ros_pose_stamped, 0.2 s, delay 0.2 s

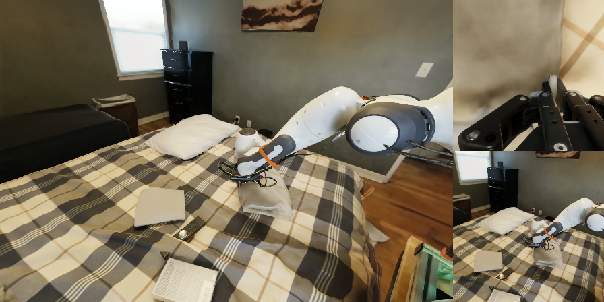R 743 -48 19, 11 -11 -99, 69 72 0, 10. Camera 292 488 645, 62 -59 -52, -66 -75 5
pose: {position: {x: 0.7429, y: -0.0477, z: 0.0189}, orientation: {x: 0.371, y: 0.925, z: -0.030, w: 0.072}}
gripper: {position: 0.0095}

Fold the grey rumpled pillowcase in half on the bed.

pose: {position: {x: 0.7353, y: -0.0517, z: 0.0464}, orientation: {x: 0.370, y: 0.927, z: -0.005, w: 0.061}}
gripper: {position: 0.0001}
